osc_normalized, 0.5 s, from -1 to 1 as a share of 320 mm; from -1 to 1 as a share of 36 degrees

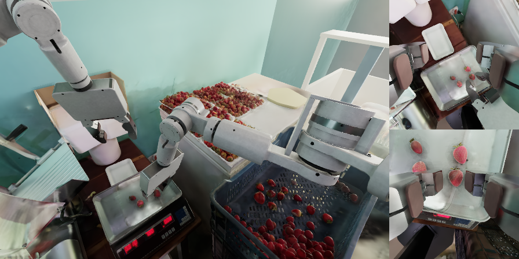R 520 174 147, 22 25 -94, 74 -68 0, 49. L 603 300 393, 37 5 -93, 14 -99 1, 102. Base. Camera 60 0 857, 78 1 -62, 1 -100 -1

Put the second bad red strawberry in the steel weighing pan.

[0.003, -0.006, 0.079, 0.001, -0.006, 0.002, -1.00, 0.000, 0.000, 0.000, 0.000, 0.000, 0.000, -0.98, 0.000, 0.000, 0.000]
